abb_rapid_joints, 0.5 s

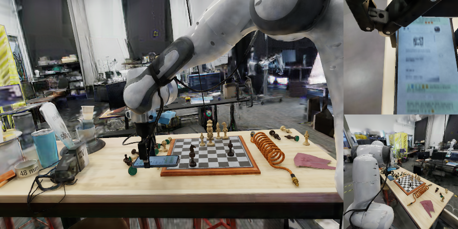R joints 20 16 15 -110 -5 126 -28, 505 342 86, -2 0 -100, 91 -42 -2, 79. Camera -217 432 441, 94 -25 -24, -28 -95 -10
MoveAbsJ [19.9,16.4,15.0,-110.1,-4.8,126.1,-28.4], vmax, fine, tool0;
g_MoveTo 78.8;

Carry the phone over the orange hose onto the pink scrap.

MoveAbsJ [13.8,-1.8,12.9,-117.6,0.5,116.8,-29.2], vmax, fine, tool0;
g_MoveTo 39.0;
